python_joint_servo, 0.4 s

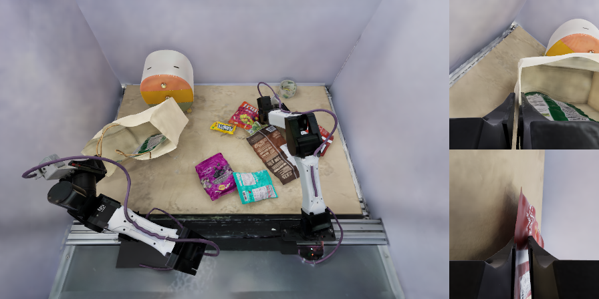R joints 14 143 100 -14 68 -24, 517 -344 26, 41 -85 -32, -1 -35 94, 12. L joints 68 23 23 -5 47 -27, 201 438 236, 93 36 -8, 35 -79 51, 4. Camera -108 12 857, 48 0 -88, 0 -100 0
right.servo_j([0.245, 2.504, 1.746, -0.241, 1.187, -0.426])
right.gripper.move(0.012)
left.servo_j([1.186, 0.394, 0.398, -0.087, 0.812, -0.479])
left.gripper.move(0.004)

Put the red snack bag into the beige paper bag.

right.servo_j([0.243, 2.489, 1.748, -0.245, 1.204, -0.421])
right.gripper.move(0.000)
left.gripper.move(0.000)
